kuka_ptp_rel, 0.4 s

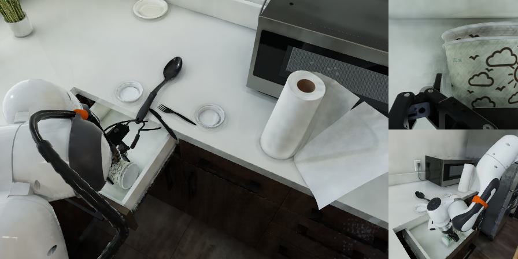R joints 33 39 11 -109 -34 125 -25, 434 317 -132, 2 -44 -90, -100 -4 0, 88. Camera 164 -146 794, 49 30 -82, 52 -85 0

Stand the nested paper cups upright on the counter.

PTP_REL {A1 -0.02, A2 0.01, A3 0.03, A4 0.09, A5 0.01, A6 -0.21, A7 -0.24}
GRIP(78.5)
